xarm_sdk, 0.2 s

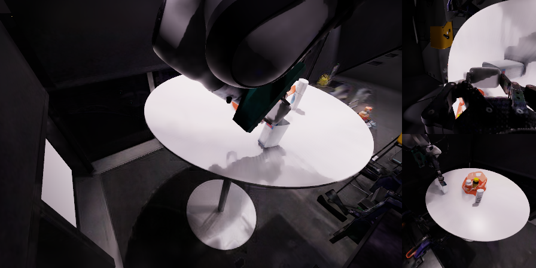R 492 148 119, -20 -80 -57, 14 55 -82, 59. Camera 294 520 332, 65 -44 -62, -54 -84 3
arm.set_servo_cartesian([491.6, 147.7, 118.6, -124.4, 0.2, 166.1])
arm.set_gripper_position(575)

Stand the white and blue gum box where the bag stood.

arm.set_servo_cartesian([490.7, 147.4, 114.2, -124.1, 0.2, 165.5])
arm.set_gripper_position(189)
